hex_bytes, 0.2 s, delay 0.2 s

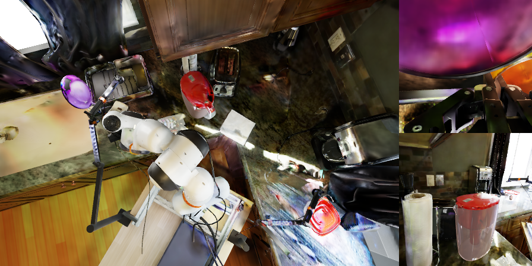R -444 1272 357, -27 90 34, -92 -13 -37, 6. Camera 1354, 1 98 20, 100 -1 0

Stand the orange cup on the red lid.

7C36C3752839846827FF1
